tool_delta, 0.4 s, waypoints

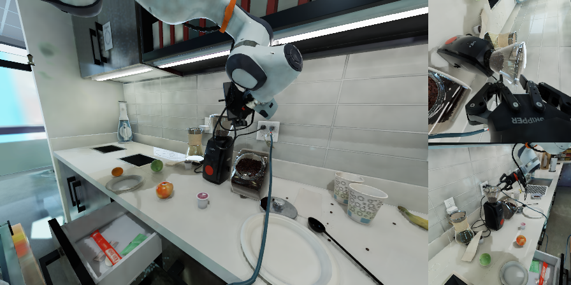R 86 24 637, -27 45 85, -14 -89 43, 47. Camera 355, 1 21 98, 100 -4 0

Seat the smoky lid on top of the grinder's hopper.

R531491499502500500499
